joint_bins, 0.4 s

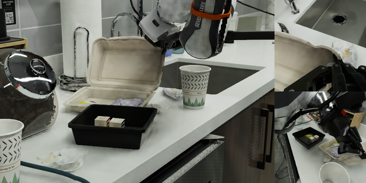R joints -33 36 -36 -102 -43 187 -103, 709 410 156, 76 22 -60, 16 -97 -16, 2. Camera -592 232 366, 95 19 -25, 19 -98 0

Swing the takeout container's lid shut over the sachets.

183 161 62 114 150 156 145 0
